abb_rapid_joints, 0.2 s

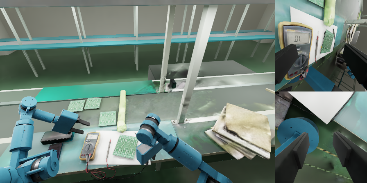R joints 137 -113 37 73 28 -116 -154, 398 -58 94, -1 -1 -100, 63 -78 0, 39. L joints -125 -91 73 -79 -45 109 -13, 566 324 139, 14 -77 -62, 12 -61 79, 72. Torso joints 255. Base. Camera 56 -1 773, 81 1 -58, 0 -100 -1
T_ROB_R: MoveAbsJ [136.7,-112.7,37.5,72.8,27.8,-116.5,-154.2], vmax, fine, tool0;
T_ROB_R: g_MoveTo 38.7;
T_ROB_L: MoveAbsJ [-124.6,-90.7,72.9,-78.7,-44.6,108.8,-13.4], vmax, fine, tool0;
T_ROB_L: g_MoveTo 72.0;
Set_torso [254.6];
Set_base [0.0,0.0,0.0];

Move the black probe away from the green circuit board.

T_ROB_R: g_MoveTo 37.6;
Set_base [10.1,3.3,-0.2];
